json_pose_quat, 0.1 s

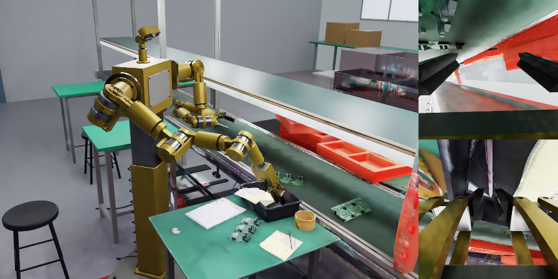R 727 -270 45, 33 40 -85, -87 47 -12, 17. L 284 487 105, 96 0 -30, 7 97 23, 91. Camera 940 -1737 853, -32 88 -34, 94 34 0
{"right": {"position": [0.727, -0.270, 0.045], "rotation": [0.255, -0.505, 0.820, 0.087], "gripper": 0.017}, "left": {"position": [0.284, 0.487, 0.105], "rotation": [0.590, 0.097, 0.799, 0.070], "gripper": 0.091}}

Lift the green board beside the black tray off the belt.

{"right": {"position": [0.728, -0.270, 0.087], "rotation": [0.257, -0.505, 0.819, 0.087], "gripper": 0.022}, "left": {"rotation": [0.590, 0.097, 0.798, 0.070]}}
